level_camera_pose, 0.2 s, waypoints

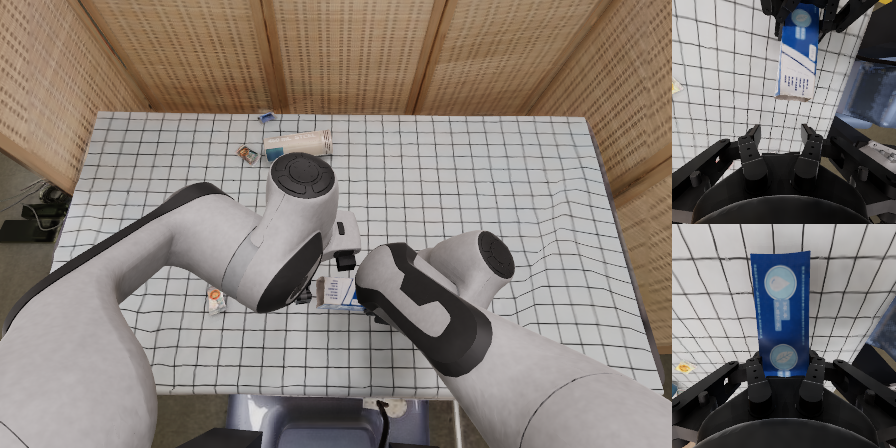R 78 763 137, -42 91 -1, 1 -1 -100, 50. L -65 673 156, -10 99 -12, 16 -10 -98, 56. Camera 857, 1 93 36, 100 -1 0
R520691284458591499501499400050 L484668289490599488516490402056

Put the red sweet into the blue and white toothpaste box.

R520691284457591499500499400010 L473666290492599488527490404056
